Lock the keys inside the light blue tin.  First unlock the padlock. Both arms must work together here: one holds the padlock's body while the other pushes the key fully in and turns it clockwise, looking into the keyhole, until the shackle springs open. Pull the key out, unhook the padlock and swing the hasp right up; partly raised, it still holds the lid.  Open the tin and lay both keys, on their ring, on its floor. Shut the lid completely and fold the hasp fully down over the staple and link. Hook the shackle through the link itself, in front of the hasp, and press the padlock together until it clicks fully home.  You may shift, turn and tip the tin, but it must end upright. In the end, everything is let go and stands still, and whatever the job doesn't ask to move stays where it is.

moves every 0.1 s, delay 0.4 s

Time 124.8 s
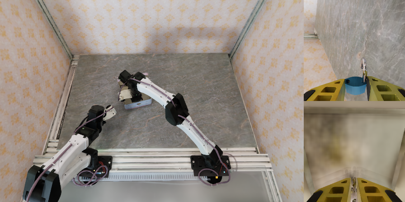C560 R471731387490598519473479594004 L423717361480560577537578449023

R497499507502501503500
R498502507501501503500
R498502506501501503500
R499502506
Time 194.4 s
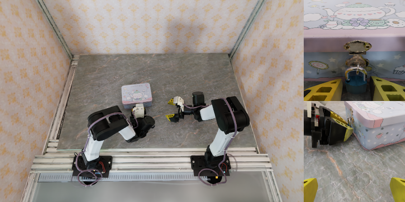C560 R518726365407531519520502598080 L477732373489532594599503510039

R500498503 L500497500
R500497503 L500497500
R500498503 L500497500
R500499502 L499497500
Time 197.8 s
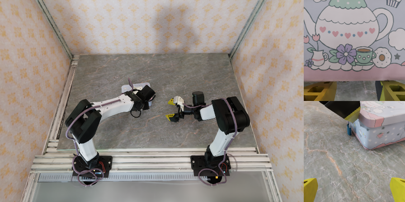C560 R518726365407532519521502598080 L481724374502590543599492511044

L493513491492500506500
L494511493493500505500
L495507496495500504500
L497502498
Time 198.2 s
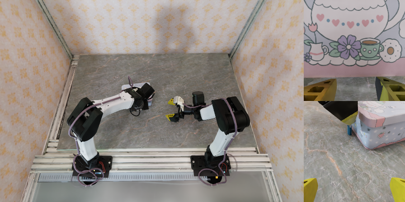C560 R518726365407532519521502598080 L480726371502594535599494511044

L498499500
hold
hold
hold
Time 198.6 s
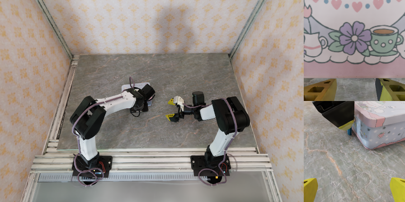C560 R518726365407532519521502598080 L479729369498596529599499510044

hold
hold
L500500503501500500492
L499500506501500500492
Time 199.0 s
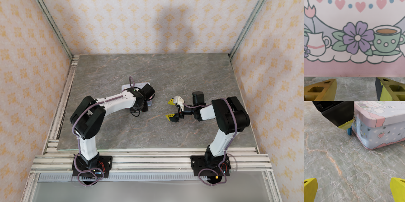C560 R518726365407532519521502598080 L478729369498596528599500510044

L498500508501500500490
L498500509501500500494
L500500507
L501500504
L502500502
L502499501
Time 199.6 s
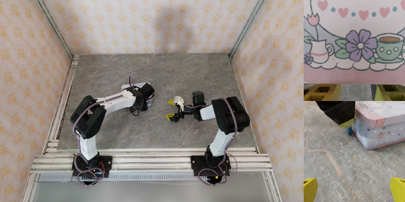C560 R518726365407532519521502598080 L477729370497596528599500511032

L502499501
L502500501
L501500501
L501499501
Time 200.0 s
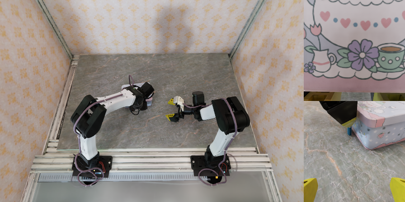C560 R518726365407532519521502598080 L477729371497596528599500511031

L501500501
L501500501
L501500501
hold
L501500500500500500495
L501500500500500500495
L501500501500500500493
L501500500500500500495
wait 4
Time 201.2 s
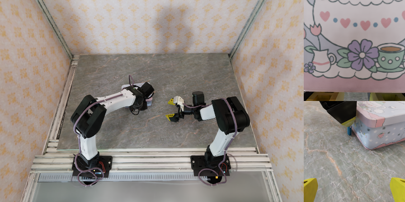C560 R518726365407532519521502598080 L477729371497596528599500510023

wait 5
L500500501500500500488
L500500501500500500488
L500500500500500500490
L500500500500500500490
L500500500500500500490
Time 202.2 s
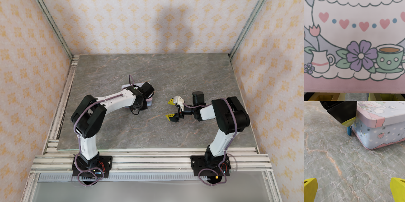C560 R518726365407532519521502598080 L477729371497596528599500510021

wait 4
L499504497499500500490
L498507495498500501490
L496511493496500502490
L494515491495500502490
L493519488494500503490
L492523485492500504490
L490526482491500505490
L488529480489500505490
L487532478488500506490
L486534477487500506490
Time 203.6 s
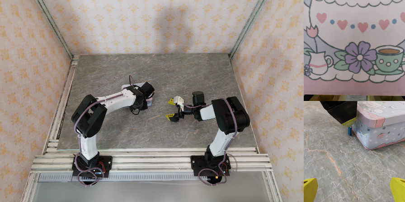C560 R518726365407532519521502598080 L478729372497596528599500510020

L486536475487500507490
L484538474486500507490
L483539472485500508490
L482541470484500508490
L482542470484500509490
L482542470484500509490
L482542470484500508490
L481542470484500509490
L481541470484500508490
L482541470484500508490
L482542470484500508490
L482541470484500508490
L482541470484500508490
L481544467483500509490
L480547465482500510490
L478548464481500510490
L477550463480500511490
L476552461479500511490
L475554459478500512490
L475552459478500511490
L475550458479500511490
L475550458479500511490
L475550458479500511490
L474550458479500511490
L474550458479500511490
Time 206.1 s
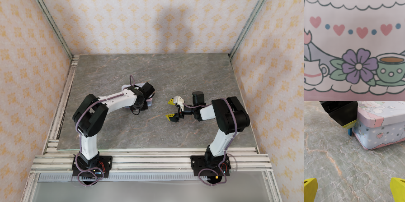C560 R518726365407532519521502598080 L478730372496596527599501510020

L474550458479500511490
L474550459479500511490
L474550458479500511490
L475550458479500511490
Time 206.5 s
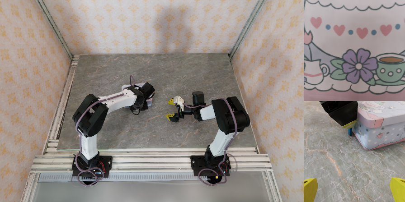C560 R518726365407532519521502598080 L478730372496596527599501510020

L479543465482500509490
L482534472486500507490
L486527478489500505490
L490519484493500503490
L493512489496500502490
L496505494498500500490
L499502497500500499490
L501500500501500498490
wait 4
L500500499501500499517
L500500499501500499517
L500501499501500499513
hold
L499501498
L499500498
L499499498
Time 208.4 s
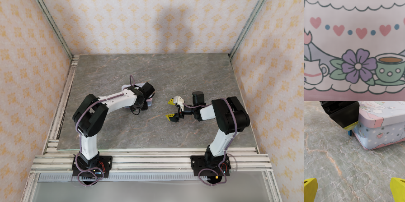C560 R518726365407532519521502598080 L478730372496596528599501510036

L499497499
L499497500
L499497500
L500496500
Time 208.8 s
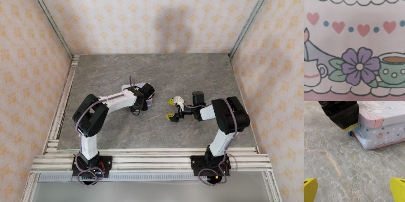C560 R518726365407532519521502598080 L478731372496596528599501510036

L501496500
L500496500
hold
hold
hold
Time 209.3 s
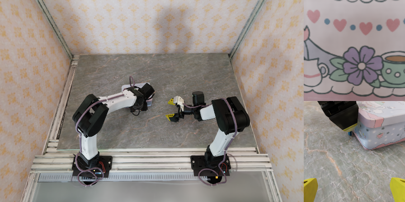C560 R518726365407532519521502598080 L477731372496596528599501510036

L501500491505500501500
L502499484510500501500
L501498486510499501500
L504494495516499502506
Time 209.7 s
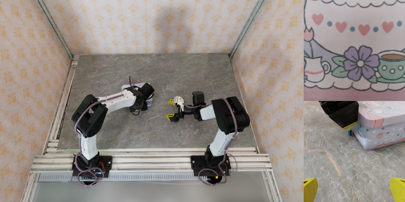C560 R518726365407532519521502598080 L477730372497596528599500510036

L503493504521497502506
L501495503525497503507
L501494503527497503500
L503491506530497502506
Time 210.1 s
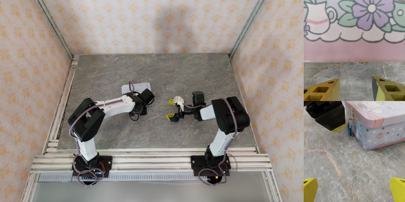C560 R518726365407532519521502598080 L477731365497595532600500508038

L503489509531496502500
L503487509531496501506
L503486509532496501500
L503484507532496500506
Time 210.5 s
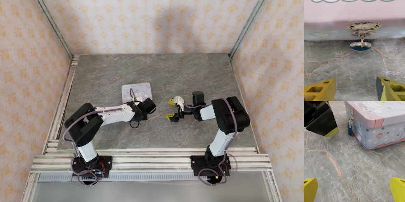C560 R518726365407532519521502598080 L477732362494587549600503507047

L503483506532496500500
L503483506532495500505
L502484505532495500500
L501489506524495500500
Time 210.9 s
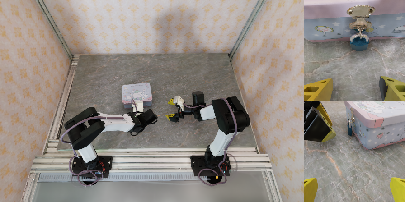C560 R518726365407532519521502598080 L477732361493573568600505506054

L499494506516495501500
L498495506510496502500
L498498504507497503500
L497502502505498504500
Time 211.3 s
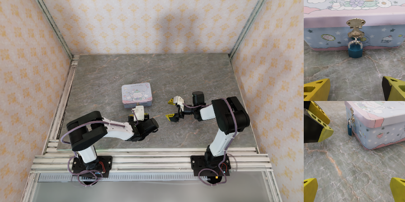C560 R518726365407532519521502598080 L479728360494553584600501507060

L497503502504498505500
L497504501503499505500
L498502500502499504500
hold
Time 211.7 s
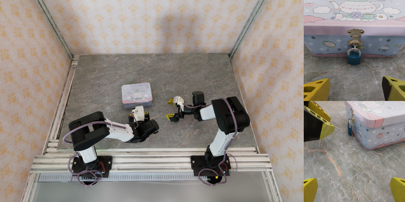C560 R518726365407532519521502598080 L479726362493546588600498509060

hold
hold
hold
hold
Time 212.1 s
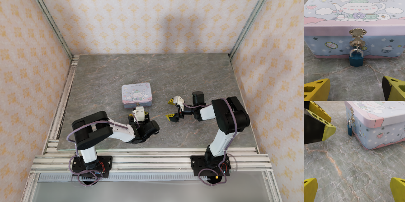C560 R518726365407532519521502598080 L478727362490543590599501510060

hold
hold
hold
hold
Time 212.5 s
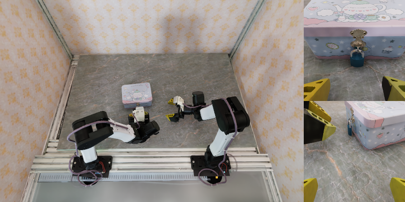C560 R518726365407532519521502598080 L478727362489543590599502511060

hold
hold
hold
hold
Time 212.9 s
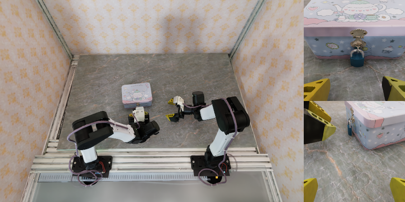C560 R518726365407532519521502598080 L478727362489543590599502511060

hold
hold
hold
hold
